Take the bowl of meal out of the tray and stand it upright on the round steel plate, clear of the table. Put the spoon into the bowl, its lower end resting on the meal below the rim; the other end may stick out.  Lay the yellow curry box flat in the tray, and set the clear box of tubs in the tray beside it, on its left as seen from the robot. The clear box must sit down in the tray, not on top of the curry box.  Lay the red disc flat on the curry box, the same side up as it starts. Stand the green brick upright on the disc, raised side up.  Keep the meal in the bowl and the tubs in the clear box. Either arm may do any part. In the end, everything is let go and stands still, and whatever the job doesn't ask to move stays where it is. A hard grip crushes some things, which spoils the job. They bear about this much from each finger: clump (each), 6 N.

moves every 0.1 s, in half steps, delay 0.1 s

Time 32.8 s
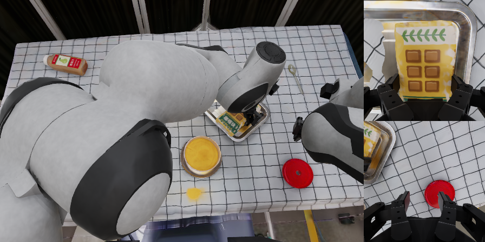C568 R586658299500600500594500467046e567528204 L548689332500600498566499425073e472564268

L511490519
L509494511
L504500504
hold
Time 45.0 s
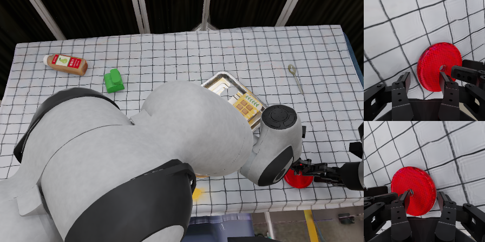C568 R601690280460591515585543470046e574533241 L583690284539590483586457471046e478561262

R504504496 L513506511
R504504496 L511506511
R504502496 L509506509
R504502498 L508504504
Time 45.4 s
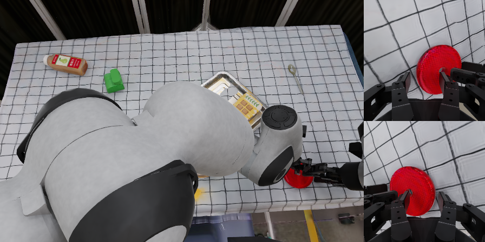C568 R602690279460591514585542470046e574534242 L584690285540590484586457471046e479562262

L504502504
hold
hold
hold
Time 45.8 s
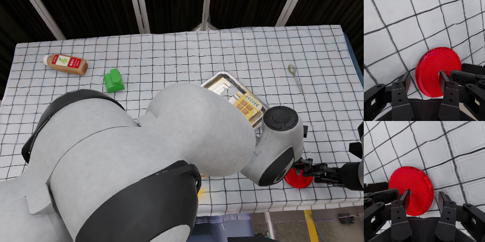C568 R602691279460591514585542469046e574534242 L585691286540590485585457469046e480562262

hold
hold
hold
hold
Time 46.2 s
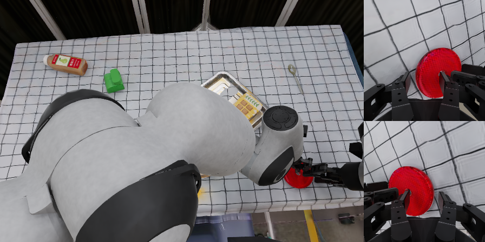C568 R602691279460591514585542469046e574534242 L585691286540590486585457470046e480563262

hold
hold
R498500500500500500482 L498500498500500500482
R498500500500500500482 L498500498500500500482
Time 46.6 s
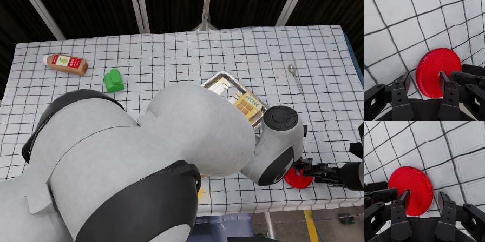C568 R602691279460591514585542469045e574534242 L585691286540591486585457470044e480563262

R498500500500500500485 L498500498500500500485
R498500500500500500495 L498500498500500500495
R492500500 L502496494
R494498500 L502496494
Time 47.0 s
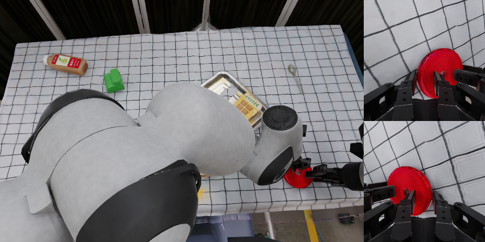C568 R603691279461591514586542469028e574534242 L585691287540591486586458470028e480562262

R494498500 L502496494
R494498500 L502496494
R494498500 L502496494
R494498500 L502496494
R494498500 L502498494
R492498501 L504498494
R492498501 L504496494
R490498501 L506498492
R488498503 L508498493
R486498503 L510498493
R486500503 L510498493
R486490503 L510488493
R486480503 L510478493
R484466505 L510464493
R484454507 L508452495
R471438522 L495436510
R458428535504504502500 L483426523
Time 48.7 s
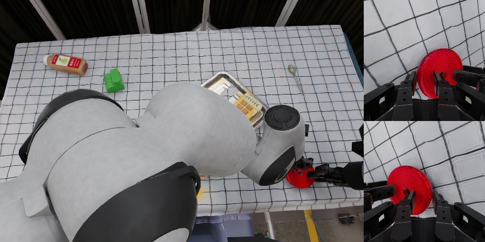C568 R603688279461591512586540470029e575533238 L586689286540591486585457470028e479561261

R438430554504506504500 L463428542
R426436569506506504500 L450434555
R428450564504504502500 L451448549
R426464565 L449460551
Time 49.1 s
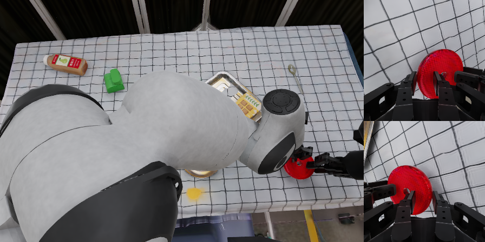C568 R599680286460591513586542470029e577530225 L581680294539591488586459471028e474556260

R426472567 L451468551496504498500
R434480562 L457474543494506498500
R436482570 L457474547496506498500
R435484580 L457474553496506496500
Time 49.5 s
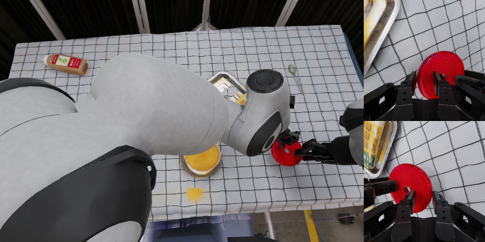C568 R589676294460591513586542471029e576529223 L572677303538592488587460471028e468554261

R445486577500506500500 L463474548496506496500
R443490581 L463474552494506496500
R443494583498506498500 L462476556494506496500
R449496577496506498500 L469476550494506494500
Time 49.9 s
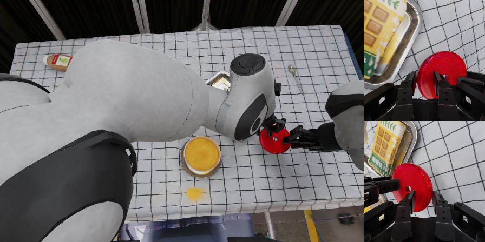C568 R581673303459590514585544472029e573529226 L563676313538592488587460471028e464553263

R447498583496504496500 L465478554494504494500
R444500587496504496500 L462480558494504494500
R449502581496504498500 L467482552494506494500
R445506585496506498500 L464488558494506496500
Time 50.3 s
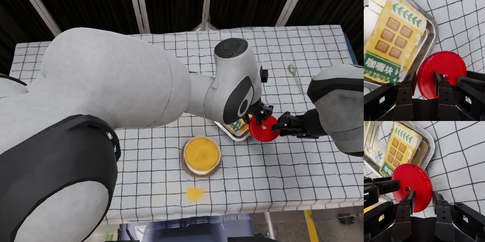C568 R573672313459590515586543472029e569530231 L556675322538592488587460471028e460553264

R442510587496506498500 L462494562494506496500
R451512577496506498500 L471498554494506494500
R451522577496504498500 L473510554494506494500
R455528573496504500500 L477518553494506494500
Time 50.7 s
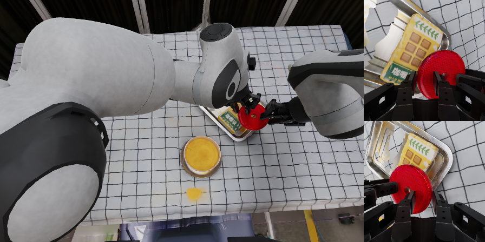C568 R565672322460590515586543472029e564532238 L548674331537592489587461471028e456554266

R464526562496504500500 L485520541494506494500
R471534552 L494528532494506494500
R477538545 L499532524494506494500
R482536539 L503530518494506494500
